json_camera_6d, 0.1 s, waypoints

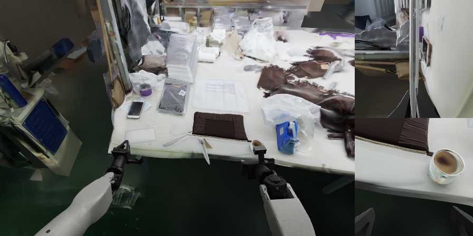R 340 196 793, 5 -20 98, 99 -11 -7, 89. L -254 123 879, 12 -72 69, 1 69 72, 6. Base. Camera 804, 0 -66 -75
{"right": {"position": [0.340, 0.196, 0.793], "rotation": [-0.119, -0.974, -0.193, 0.992, -0.107, -0.074], "gripper": 0.089}, "left": {"position": [-0.254, 0.123, 0.879], "rotation": [0.993, 0.082, -0.087, 0.006, 0.691, 0.723], "gripper": 0.006}, "base": [0.000, 0.000, 0.000]}

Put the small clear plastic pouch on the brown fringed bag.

{"right": {"position": [0.340, 0.196, 0.793], "rotation": [-0.118, -0.975, -0.189, 0.992, -0.105, -0.076], "gripper": 0.089}, "left": {"position": [-0.184, 0.101, 0.876], "rotation": [0.984, 0.128, -0.124, -0.014, 0.749, 0.662], "gripper": 0.000}, "base": [0.000, 0.000, 0.000]}
